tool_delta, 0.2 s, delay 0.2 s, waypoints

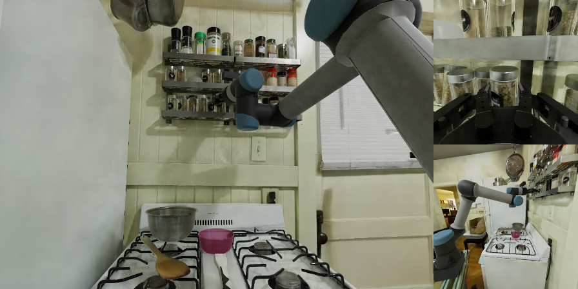R 16 -271 958, -34 0 94, 94 0 34, 41. Camera 277, 0 -9 100, 100 -1 0

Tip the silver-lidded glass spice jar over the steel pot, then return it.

R511501498500500500460
